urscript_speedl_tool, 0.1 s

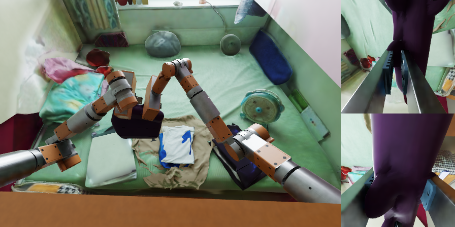R -121 582 460, -39 91 15, -4 14 -99, 34. L -176 531 462, -11 88 47, -11 46 -88, 9. Base. Camera 1022, 0 79 61, 100 1 0

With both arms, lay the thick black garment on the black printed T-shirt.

speedl(in_tool([0.075, -0.004, -0.025, -0.06, 0.11, -0.02]), a=5) # right
rq_move(255) # right
speedl(in_tool([0.074, -0.006, 0.005, -0.05, 0.12, -0.06]), a=5) # left
rq_move(255) # left
set_base([0.000, 0.000, 0.00])
